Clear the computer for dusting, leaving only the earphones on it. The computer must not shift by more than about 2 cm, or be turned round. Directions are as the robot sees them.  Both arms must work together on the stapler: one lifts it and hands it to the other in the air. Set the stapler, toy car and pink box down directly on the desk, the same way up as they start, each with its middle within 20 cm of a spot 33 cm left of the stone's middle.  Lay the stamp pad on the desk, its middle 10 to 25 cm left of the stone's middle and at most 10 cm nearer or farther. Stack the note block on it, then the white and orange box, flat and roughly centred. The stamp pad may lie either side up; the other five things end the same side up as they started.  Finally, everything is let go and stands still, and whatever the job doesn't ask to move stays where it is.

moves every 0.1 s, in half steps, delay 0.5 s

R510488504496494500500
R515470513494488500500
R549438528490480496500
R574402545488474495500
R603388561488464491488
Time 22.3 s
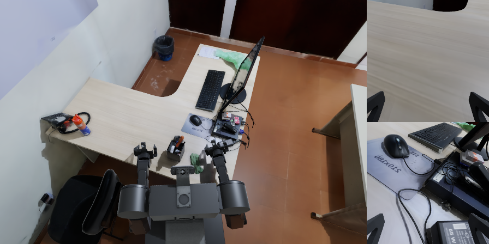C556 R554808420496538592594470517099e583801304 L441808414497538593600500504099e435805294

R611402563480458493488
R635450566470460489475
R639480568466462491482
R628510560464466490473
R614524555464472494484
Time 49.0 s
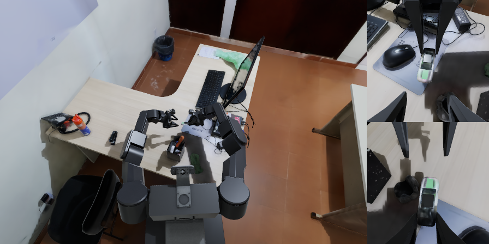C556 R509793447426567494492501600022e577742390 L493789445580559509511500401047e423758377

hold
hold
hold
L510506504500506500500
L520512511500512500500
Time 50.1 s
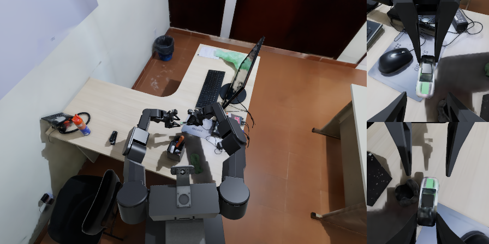C556 R508793446426567493491500600022e576742390 L498790447580559504505501400047e427754380

L490502506
L492498506
L492498506
L492498506
L490498506
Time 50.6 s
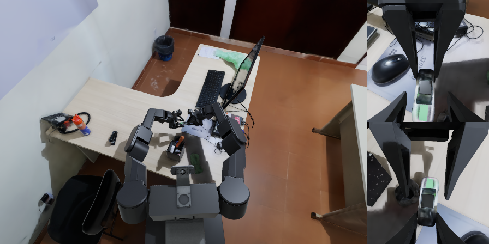C556 R508793446426567493491500600022e576742390 L502793446581558503504500400047e431751383

L490500506
L492500504
L496500502
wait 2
L500498500500500500495
L500500500500500500495
L500498500500502500490
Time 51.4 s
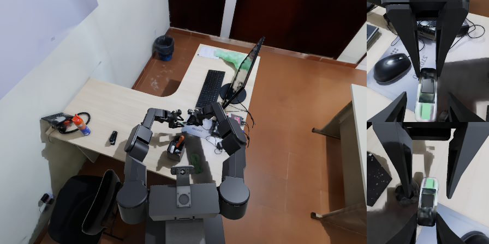C556 R508793446426567493491500600022e576742390 L502792446581558504504500400047e431751383

L500500500500502500490
L496502502500500502490
L498504498500500502490
L500504496500500500490
L504500496500502498490
L504496498500500498490
L502500498500500498495
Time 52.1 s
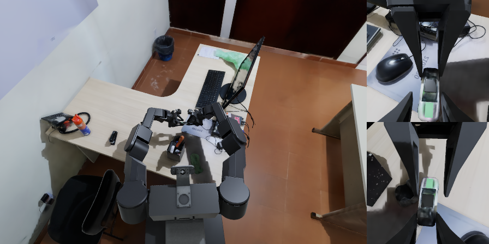C556 R508793446426567493491500600022e576742390 L502792447581558504505501400030e431750383

L502500500500500498495
R500500500500500500520 L504498500500500500495
R500500502500500500520 L500500500500500500505
R500500500500500500513
hold
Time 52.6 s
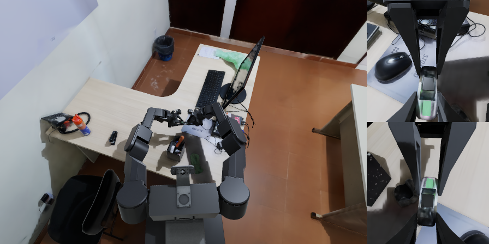C556 R508793447426567494492500600022e576742390 L502792447581559503504500400023e431750383

hold
hold
hold
R514490503 L480502497500494500500
R526478503 L462504494500486502500
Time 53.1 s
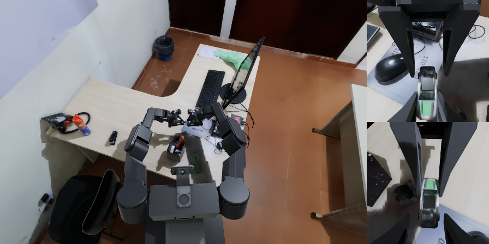C556 R508793446426567493491500600040e576742390 L502792447581558504504500400021e431750383

R562468509500516500500 L423510485500474496500
R601462518502530498500 L383524479500464498500
R649488517502548496500e645522428 L359526474502458498500
R660518507498562496500e650532408 L359518472502456498500
R653528487498556490500 L367508472504456498500
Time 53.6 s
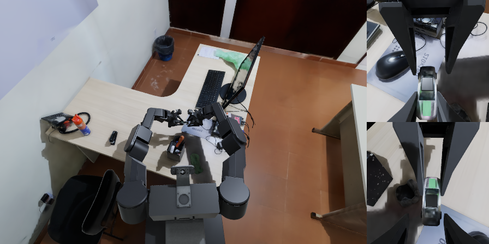C556 R508792445426567491490501599040e581743388 L501791447580559507508500400021e426754378

R629514484500554496500 L367508474504454500500
R622496493502556498500 L365516472504452500500
R628488496502558498500 L365520472502450498500
R636496496502560496500 L363522472502450500500
R636498494502560498500 L361522476502450502500
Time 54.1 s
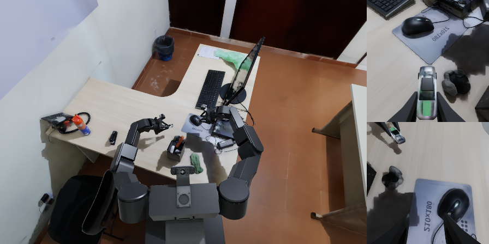C556 R536789450431569523533502594040e602747375 L469799443572559536545499411021e406770357

R630504498500560498500 L359520476502448502500
R626506502500560496500e529520441 L359522476500448502500
R616512505500560496505e514526457 L361526474500450500500
R606520507502560498505 L361526476500450502500
R584526510500554498506 L387540479500462502500
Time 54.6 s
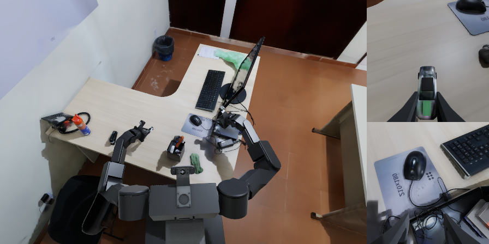C556 R565790452453569555577502563040e619752356 L436805438549559565580499440021e394778333

R564528513500548500500 L415556482500472502500
R531524513500532502500 L446566488496482500500
R506530510500520506500 L470568489494490498500
R506526504498512504500 L488552491494496500500
R506522498496506502500 L500542494
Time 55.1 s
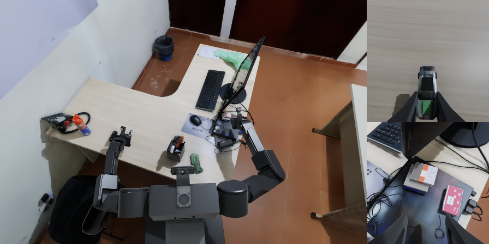C556 R593794454491570571599499513046e622757347 L405811434518557580598500479021e391781319

R504516500 L508530498
R502514500 L510528498
R502514500 L510522498
R502514500 L510516498
R500512500 L508514498
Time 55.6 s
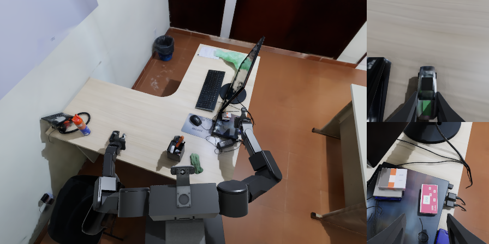C556 R597796456502569572600500497048e620760348 L395820433509558581599501488021e391781317

R500508498 L508514498
R500504498 L508514498
L508514498
L508512498
L506512496
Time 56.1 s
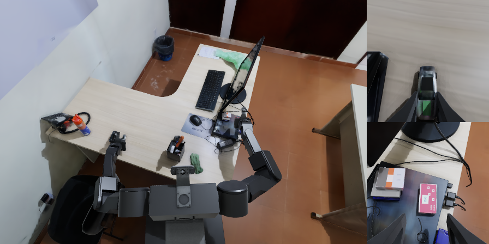C556 R598797456503570572600500496048e620761348 L395822432509558581599501488021e392782317

L504510498
L502508498
L500508496
L500508496
L500508496
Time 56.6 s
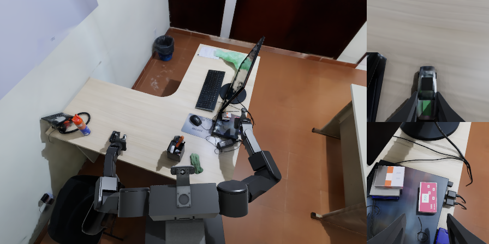C556 R598798456503570571600500496048e620761348 L396822433510558581599500488021e392782317

L500508496
L500508496
L500506496
L500508496
L500506496
L500506496
L500506496
R502514510500502500500 L500504496500500500520
R503530518500506500500 L500502496500500500520
R503550526500506500500 L502496498500502498513
R501556532500506500500 L508496498
R505548526 L508496498
R501532524 L506496500
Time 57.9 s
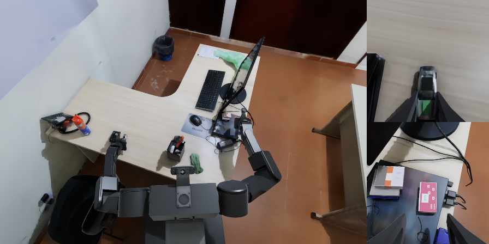C556 R598798456503570572600500496048e618762349 L396823433509558581599500488027e392782317

R501516520 L505484486
R501508518 L503474474
R497504514 L500440458
R495500512 L490406452
R496496510 L481374469510500506500
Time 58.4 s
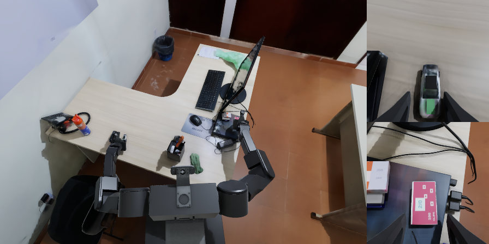C556 R599811461506570571600501491048e613765352 L395823433509558581599500489038e392782316

R494492510 L478342495516500507500
R494490510 L485346515520502505500
R494490510 L487372515520502507500
R494490510 L489414514516502505500
R496492506 L491430516516502503500
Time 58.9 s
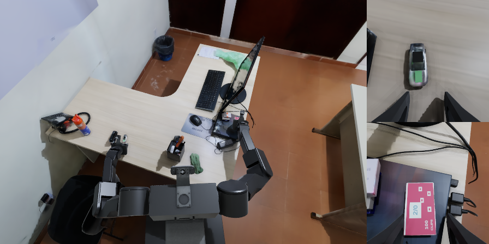C556 R600814462507570571599500490048e612766354 L398821420512566574599496488040e391782309

R498496502 L487440515514500503500
L485440515512500505500
L487440515512500505500
L487440513514502505500
L489452512510502502500
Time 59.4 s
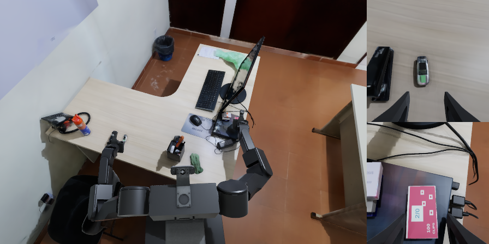C556 R599813463507570571600500491048e611765354 L398807420512563577599497487040e388779305

L494472508
L500484506
L502494502
hold
hold
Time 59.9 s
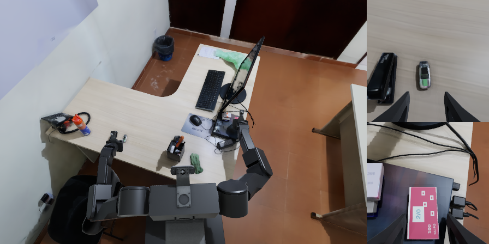C556 R599813463507570571600500491048e611765355 L396801421511560579599499487040e387779305

R500498500500500500495
R500498502500500500495
R500498502500500500492
R500498500500500500492
R500502500500500500492
R500502498500500500492
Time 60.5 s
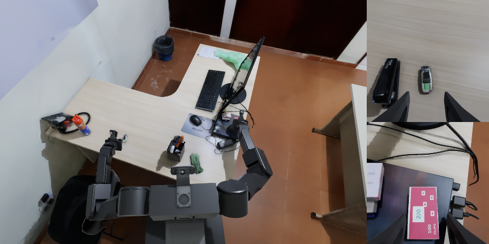C556 R599813463507570571600500491046e611765355 L396800422511559580599499487040e386778306

R500502498500500500492
R500502498500500500492
R502504498498500500492
R502504498498500500495
R500502500500500500495
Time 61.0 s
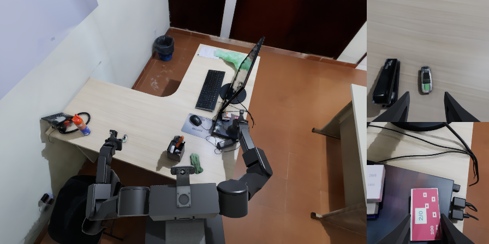C556 R599813464506570571600500491030e611765355 L396800422511559580599499487040e386778306

R500484496500500500506
R500466492
R495430474502484500500 L518494507502506500500
R498400458504468500500 L537490514502514500500
R494400446506454494500 L575482527502528500500
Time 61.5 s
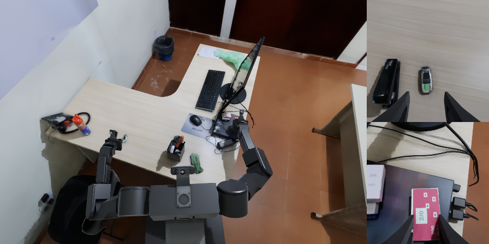C556 R599813464506570571600500491026e612765354 L396800422511559580599499487040e386778306

R478416449506446494500 L606480537500540500500
R424448463504440498500 L624478545500546500500
R401466476504442496500 L630478550500548498500
R391478485502440496500 L634490546496548498500
R380474497504440500500e468496551 L644498544496548496500
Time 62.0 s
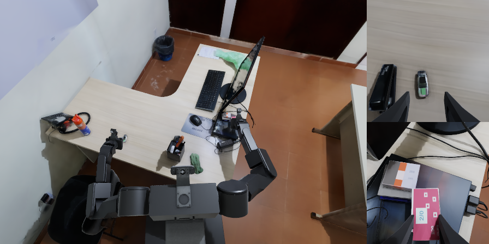C556 R592800457490571570599502513026e617761352 L402796424519558579597500477040e386777311

R374482504504442502500e449504566 L652504539496550494500
R366498502500442502500 L651508537494550496500
R372500502498442500500 L649514533494550498508
R378494507500442500500 L653516529494550498508
R376494509500444502500 L653520525494550498509
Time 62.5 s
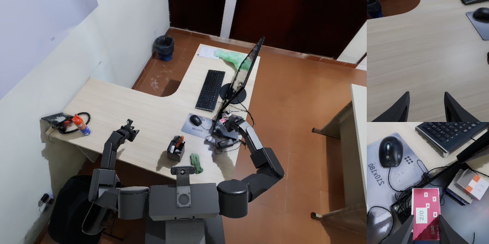C556 R565793449454570554576500565026e618755354 L433787435550557565578503438040e389773330

R374498506498444500500 L655520523494550498505
R386500507496452500500 L641522522492544502506
R395496509496460500500 L631522522492540502500
R430498509496474498500 L597522516492528502500
R454498510496484500500 L570520511492518502500
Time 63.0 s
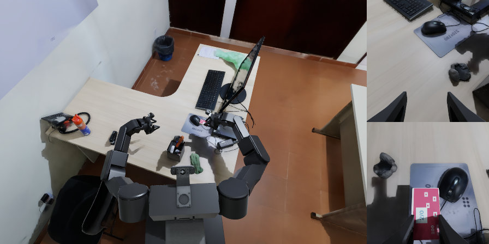C556 R531792446431569520527499596026e601752372 L467785441575556536541503409049e402767356

R484500507498494500500 L536522500494510502500
R496496508 L518522497492502502500
R500498504 L516516493
R500496502 L518514493
R500498504 L518512493
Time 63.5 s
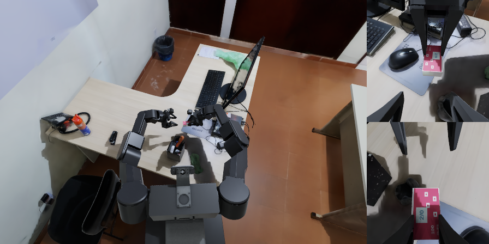C556 R507792445428570494490499600026e579744388 L493785446582556511511503401054e420758375

R500498504 L518514493
L518510493
L512508495
R498496502 L504504498
R498496502
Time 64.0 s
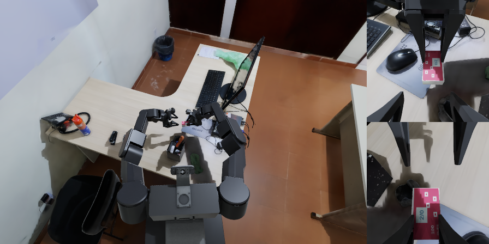C556 R507792446428569493491501600026e576742390 L493787446582557510511501401054e422756377

R498496500
hold
hold
hold
hold
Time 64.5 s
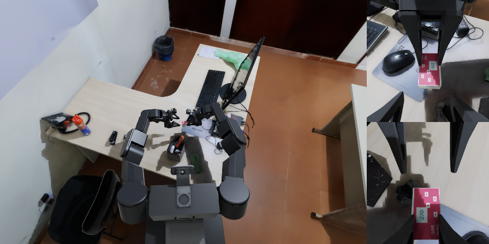C556 R507792446429570493492501600026e576742390 L495787446582557508510500401054e424756378

L512510499
L524518499
L530524499500502502500
L528524497
L518518499
L510514500500502500500e506488508
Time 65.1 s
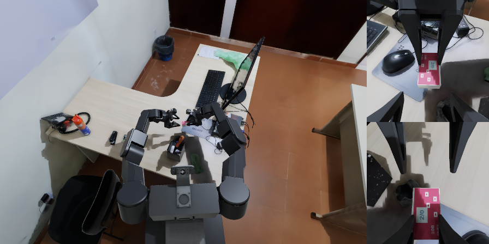C556 R507792446429570493492501600026e576742390 L496787446582557508510500400054e424756378

L506512500e502486508
L500514502
L500494508
L500492508
L500494506
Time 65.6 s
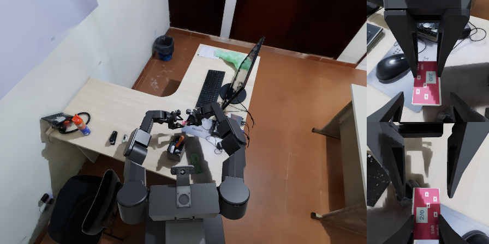C556 R507792446429570493492501600025e576742390 L503792445583555507508500400054e428756379

L498494504
L500494504
L500492504
L500492504
L500494504
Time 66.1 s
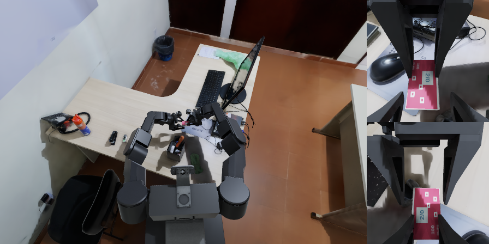C556 R507792446429570493492501600026e576742390 L503794445582557506508499400054e429756380

L500496502
hold
hold
hold
L500500500500500500495
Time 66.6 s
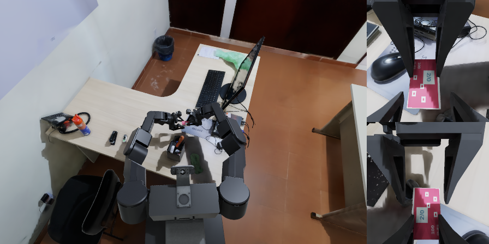C556 R507792446429570493492501600026e576742390 L503794445582557506508500400054e429755380

L500502500500500500495
L500500500500500500492
L500502498500500500492
L500500500500500500492
L500500500500500500492
L500500500500500500492
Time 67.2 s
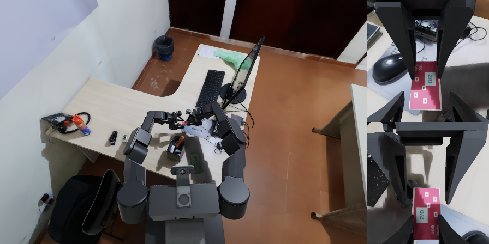C556 R507792446429570493492501600026e576742390 L503793445582557506508500400049e429755380

L500500498500500500492
L500500498500500500492
L500500498500500500492
L500498500500500500495
L500500500500500500495
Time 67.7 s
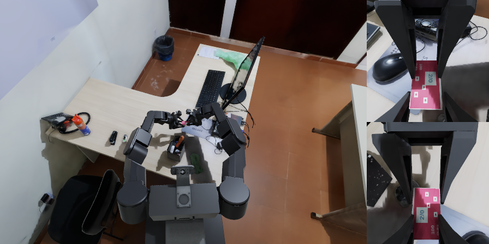C556 R507792446429570493492501600026e576742390 L503793445582557507508500400033e429755380

R500502500500500500520 L500500500500500500506
R500502500500500500520
R500502500500500500513
hold
hold
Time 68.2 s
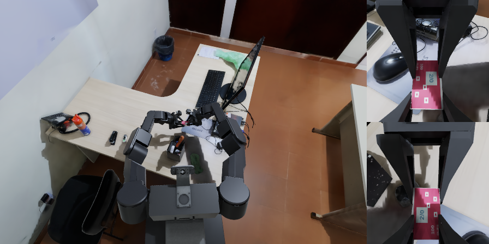C556 R507792446429570493492501600026e576742390 L503793445582557507508500400031e429755380

hold
hold
R514490503 L480502497500494500500
R526478503 L462504494500486500500
R562468509502518502500 L423512487500474498500
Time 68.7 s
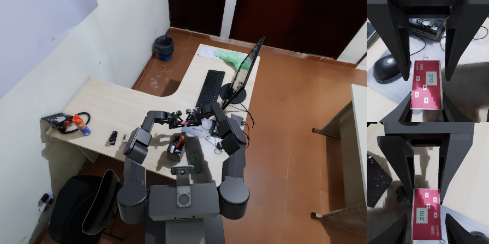C556 R507792446428569493492501600045e577742389 L503794445581558507508500400031e427757378

R597462518504536502500 L377526485500464500500
R636488510506550502500e650536422 L349528479502456502500
R638520500502560502500e642548404 L353518478502452500500
R617520483504556502500 L363512474504452500500
R597502484506554506500 L363516474504450500500
R597492488508554506500 L361520474504448500500
R606494493508558504500 L357524474502444502500
